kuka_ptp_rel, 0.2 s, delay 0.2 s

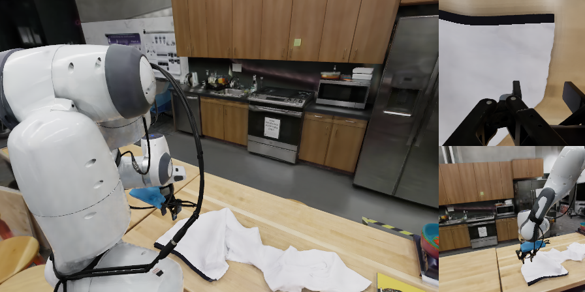R joints 11 -2 22 -154 -1 154 35, 350 225 116, 2 -1 -100, 3 100 -1, 52. Camera -125 -302 742, 77 46 -44, 50 -87 -4

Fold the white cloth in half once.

PTP_REL {A1 0.42, A2 0.79, A3 -0.64, A4 0.08, A5 -0.79, A6 0.68, A7 0.49}
GRIP(51.7)
